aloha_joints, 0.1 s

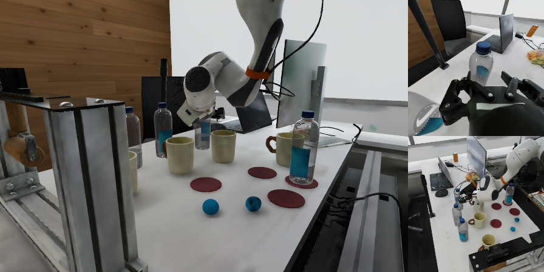R joints -13 44 -7 -93 -107 148 -45, 732 -333 131, 48 -74 -46, -84 -55 1, 88. Camera 169 416 303, 59 -77 -25, -79 -61 0
[-0.224, 0.772, -0.130, -1.617, -1.867, 2.580, -0.781, 0.99]

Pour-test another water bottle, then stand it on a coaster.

[-0.247, 0.872, -0.120, -1.486, -1.851, 2.605, -0.813, 1.00]
